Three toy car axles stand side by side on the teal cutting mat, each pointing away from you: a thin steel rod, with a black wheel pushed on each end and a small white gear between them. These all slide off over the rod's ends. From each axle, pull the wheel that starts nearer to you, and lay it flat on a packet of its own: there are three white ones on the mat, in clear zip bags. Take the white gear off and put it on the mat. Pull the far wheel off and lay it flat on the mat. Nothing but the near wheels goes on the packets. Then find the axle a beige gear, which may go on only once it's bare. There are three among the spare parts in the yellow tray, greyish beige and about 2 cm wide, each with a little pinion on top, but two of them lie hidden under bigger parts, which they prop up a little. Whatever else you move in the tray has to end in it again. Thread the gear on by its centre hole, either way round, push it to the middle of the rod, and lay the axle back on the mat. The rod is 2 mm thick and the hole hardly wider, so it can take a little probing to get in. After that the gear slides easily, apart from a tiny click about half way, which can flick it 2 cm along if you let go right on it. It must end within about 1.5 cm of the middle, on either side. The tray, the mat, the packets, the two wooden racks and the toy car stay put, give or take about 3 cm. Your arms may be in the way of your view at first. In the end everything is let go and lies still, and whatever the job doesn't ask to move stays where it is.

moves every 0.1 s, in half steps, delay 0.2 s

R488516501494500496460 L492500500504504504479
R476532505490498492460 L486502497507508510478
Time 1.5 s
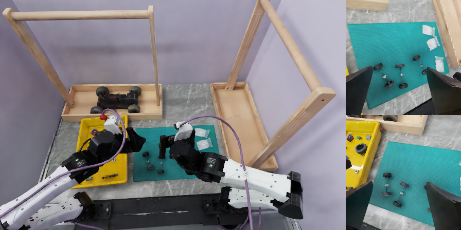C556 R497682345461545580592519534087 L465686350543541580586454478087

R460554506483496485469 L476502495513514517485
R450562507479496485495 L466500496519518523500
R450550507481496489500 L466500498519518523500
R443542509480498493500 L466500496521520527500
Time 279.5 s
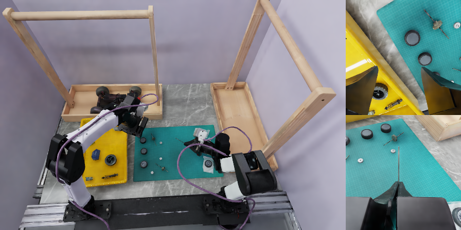C556 R516723361412524542540489591001 L453717373515593532593498463070

R498494502 L406522449480482503500
L408524453482482503500
L410528453482484501500
L412534454484484501500
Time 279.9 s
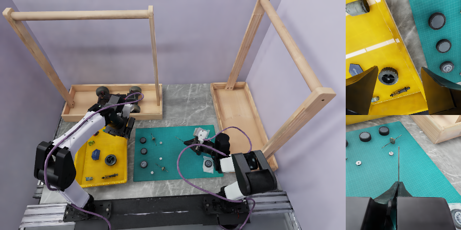C556 R515722361412523543541488590001 L438717368510595529597498475070

L412538454484486501500
L420538456484488501500
L422540458486488501500
L428542460486490499500
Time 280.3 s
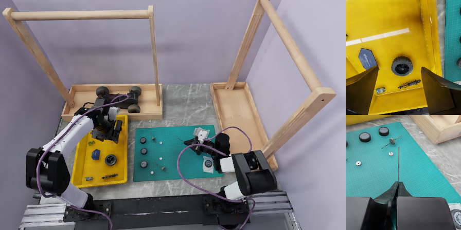C556 R515722361412523543541488590001 L424719362506596526599498486070

L434542463486490499500
L455534476490496499500
L467532480492498498500
L473532483494500498500
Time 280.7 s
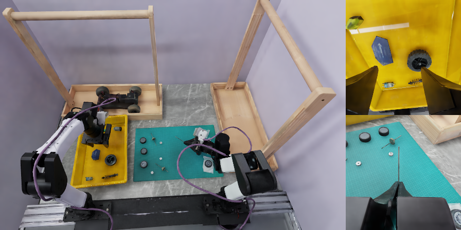C556 R515722361412523543541488590001 L413722358503598521600499494070

L469532482494498498500
L471530485494496498500
L477528489
L481528489
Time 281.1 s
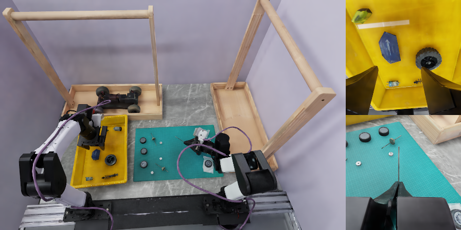C556 R515722361412523543541488590001 L410724356502598520600499496070

L483528489496500498500
L483528489
L483526489496498498500
L488524491
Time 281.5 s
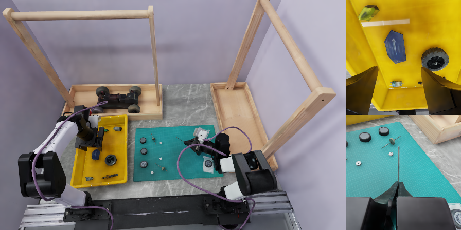C556 R515722361412523543541488590001 L407726355501598519600499498070

L492522494
L496520494
L498520494
L498520494
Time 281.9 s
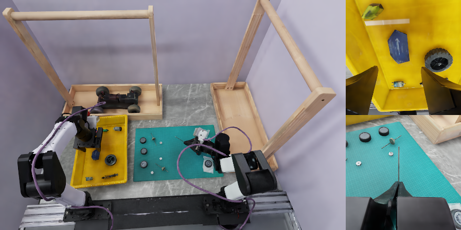C556 R515722361412523543541488590001 L405726355501598519600499500070

L498520494
L498518494
L498512496
L500510498
L500508500
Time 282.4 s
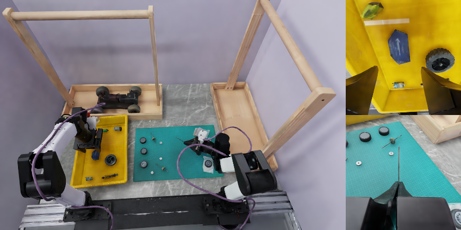C556 R515722361412523543541488590001 L405728354502598519600498499070

L502506498
L500504498
hold
hold
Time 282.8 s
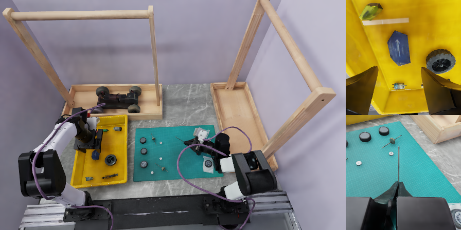C556 R515722361412523543541488590001 L405728354502598518600498499070

hold
L500510500504494500489
L498520500508488500489
L498534502512480501491
L496536508518474501500
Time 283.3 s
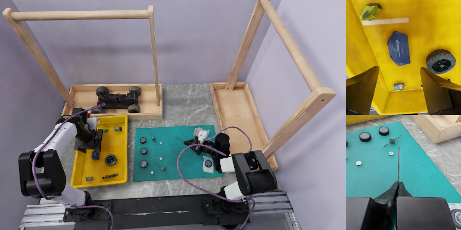C556 R515722361412523543541488590001 L405730353502598517600498499060

L495520518520476503500
L493512524520482503500
L492506530518486505500
L493504524516490505500
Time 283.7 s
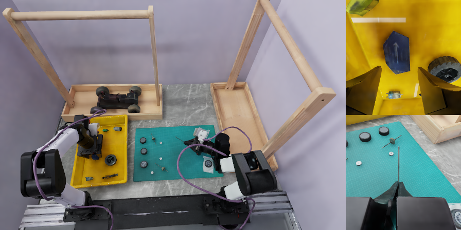C556 R515722361412523543541488590001 L405737351502598519600497506059

L493506518512490505500
L493508514508492504500
L493506512508494504500
L494508510506494504500
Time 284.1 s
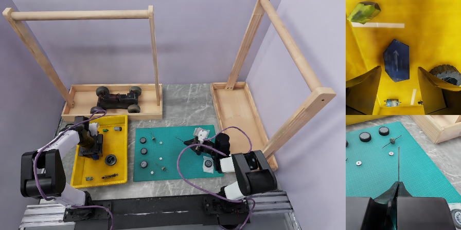C556 R515722361412523543541488590001 L405739353502597524600496509059

L494512508504494504500
L494512508504494504500
L496512508504494502500
L496508508504494502500
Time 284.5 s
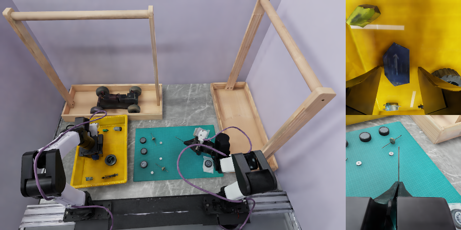C556 R515722361412523543541488590001 L405741353501597525600496509059

L494504508504494504500
L494502508502494504500
L494502508504494504500
L494502508504496504500
L494502508504496504500
L496502508
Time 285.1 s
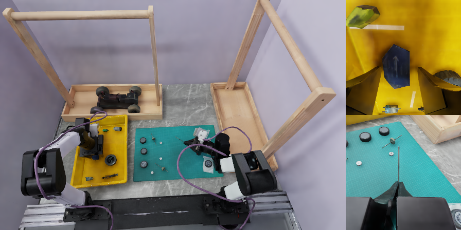C556 R515722361412523543541488591001 L405742353501597525599496510059

L496502506
L496502506502498502475
L496502506502498502475
L500502504502500500482
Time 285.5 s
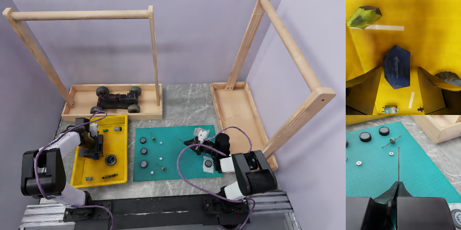C556 R515722361412523543541488591001 L405742353500597525599497511055

hold
hold
hold
L502502500500500498506
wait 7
L502492500
L504484500
L506464504
L510446508
L529444527
L546446550
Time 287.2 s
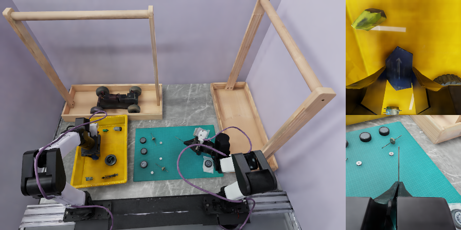C556 R515722361412523542541488591001 L404741354498597525599498512038

L559458559
L559476555
L538482532494496500500
L529482527496494502500
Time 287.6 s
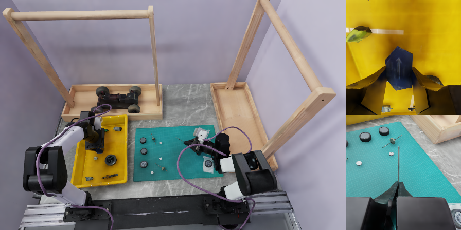C556 R515722361412523542541488591001 L411737362500596528599497510038

L525478527498496504500
L519478525
L517488521
L511494515
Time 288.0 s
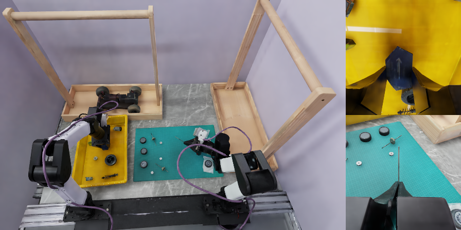C556 R515722361412523542541488591001 L417738367501596527599496511038

L507494512
L505494514
L503492516
L501492518
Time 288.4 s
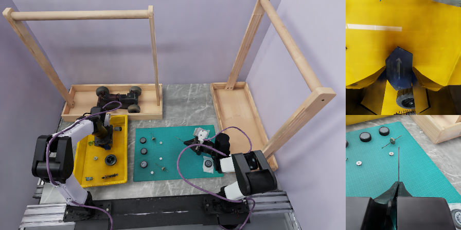C556 R515722361412523542541488591001 L418740367500597524599497512038

L501496514
L501498510
L502500506
L500502504
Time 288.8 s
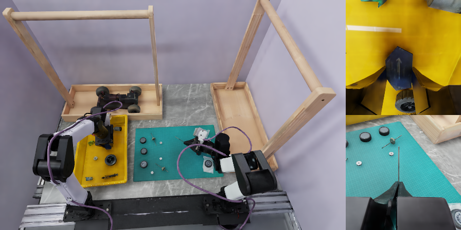C556 R515722361412523542541488591001 L418741368500597526599497512038

hold
hold
L500498494
L500498494
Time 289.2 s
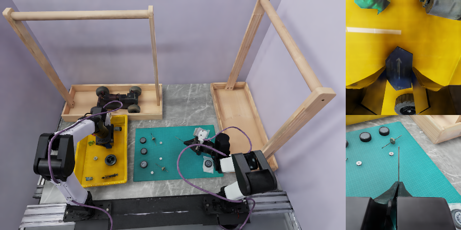C556 R515722361412523542541488591001 L418742369500596527599497512038

L500498494
L500498494
L500498496498500500514
L500498496498498500513
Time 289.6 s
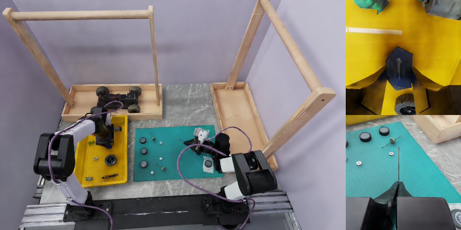C556 R515722361412523542541488591001 L418742369499596527599498511038

L500498496498498500511
L500498496
L500498496
L500498496
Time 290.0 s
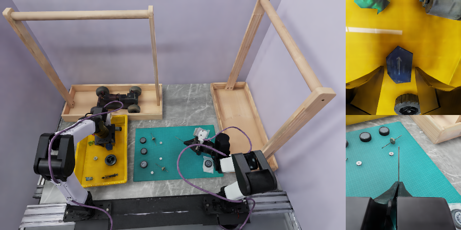C556 R515722361412523542541488591001 L418742369499596527599498512050

L500498496
L500498496
L500498496
L500498496
L500498496
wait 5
L500496506
L500496508
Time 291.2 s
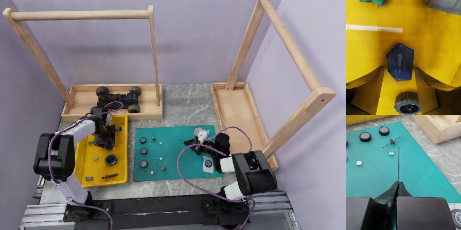C556 R515722361412523542541488591001 L418742368499597525599498512050

L500496508
L502496508
L502496508
L502498508
L500496508
L500496508
L502498508
L502496508
L502498508
L502498508
L502498508
L502498506
L500498504
L500498504
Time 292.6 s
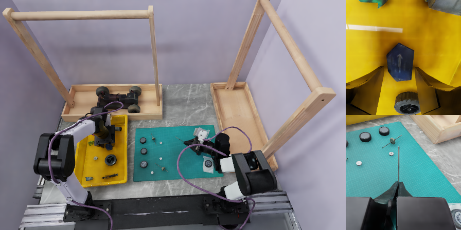C556 R515722361412523542541488591001 L418742368499597525599498512050

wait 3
L500486500
L500474500
L500452500
L500434496
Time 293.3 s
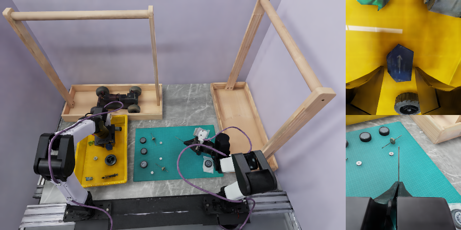C556 R515722361412523542541488591001 L418741369499597526599498512050

L487432473492506500496
L476438451484512499500
L462472420476522501500
L452498409472526501500
